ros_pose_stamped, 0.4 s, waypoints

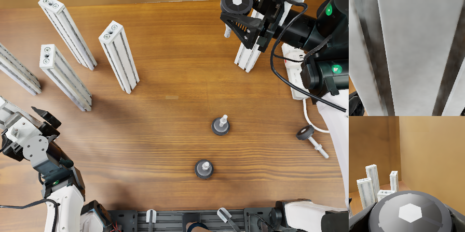R 392 -77 454, 46 89 0, 89 -46 -1, 57. L 259 445 175, 66 72 -20, 73 -68 -1, 93. Camera 28 32 911, 31 1 -95, -2 -100 -2
right_pose: {position: {x: 0.3920, y: -0.0766, z: 0.4539}, orientation: {x: -0.609, y: -0.363, z: -0.601, w: 0.369}}
right_gripper: {position: 0.0571}
left_pose: {position: {x: 0.2587, y: 0.4449, z: 0.1747}, orientation: {x: -0.713, y: -0.306, z: -0.577, w: 0.257}}
left_gripper: {position: 0.0934}

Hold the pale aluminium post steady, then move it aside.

right_gripper: {position: 0.0441}
left_pose: {position: {x: 0.2586, y: 0.4451, z: 0.1778}, orientation: {x: -0.710, y: -0.306, z: -0.580, w: 0.257}}
left_gripper: {position: 0.0939}
